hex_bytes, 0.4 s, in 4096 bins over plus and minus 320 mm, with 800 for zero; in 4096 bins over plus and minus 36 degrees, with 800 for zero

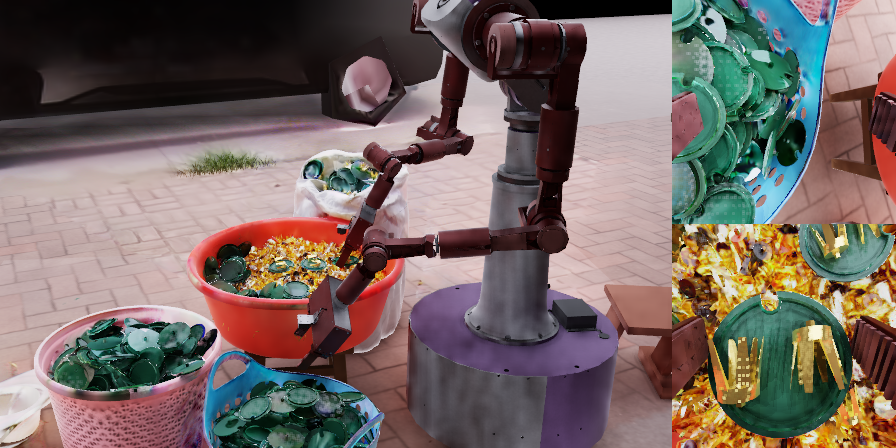R 19 829 2000, -45 89 7, 13 -1 99, 76. L -76 859 1538, -53 82 22, -10 -32 94, 92. Camera 1284, 0 34 94, 100 0 0

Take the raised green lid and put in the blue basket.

7CB78380D726662A1C62B7FC8637E76A57E574B000
